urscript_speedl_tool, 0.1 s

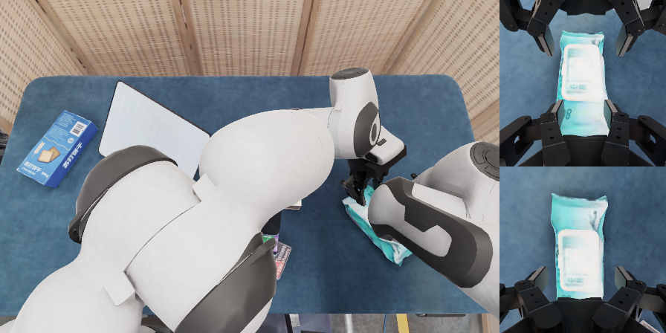R 345 732 177, 0 100 0, -81 0 -59, 80. L 300 748 241, 34 82 -46, -80 0 -59, 48. Camera 841, 0 92 39, 100 0 0

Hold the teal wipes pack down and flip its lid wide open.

speedl(in_tool([-0.001, 0.002, 0.063, 0.00, 0.00, 0.00]), a=5) # right
rq_move(15) # right
speedl(in_tool([-0.040, -0.007, 0.050, 0.00, 0.00, 0.00]), a=5) # left
rq_move(111) # left
